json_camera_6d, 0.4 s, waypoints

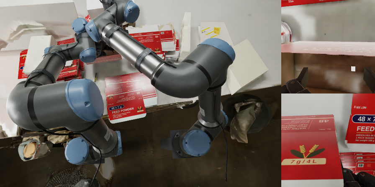R -127 -291 902, 2 44 90, 99 -13 4, 3. L -215 -260 1001, 20 17 97, -97 18 17, 87. Camera 979, 0 -32 -95
{"right": {"position": [-0.127, -0.291, 0.902], "rotation": [-0.138, -0.887, 0.441, 0.990, -0.131, 0.045], "gripper": 0.003}, "left": {"position": [-0.215, -0.260, 1.001], "rotation": [0.148, 0.969, -0.199, -0.969, 0.183, 0.166], "gripper": 0.087}}

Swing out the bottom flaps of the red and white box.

{"right": {"position": [-0.127, -0.291, 0.902], "rotation": [-0.138, -0.887, 0.440, 0.990, -0.131, 0.045], "gripper": 0.000}, "left": {"position": [-0.194, -0.249, 1.061], "rotation": [0.150, 0.964, -0.220, -0.963, 0.193, 0.188], "gripper": 0.087}}
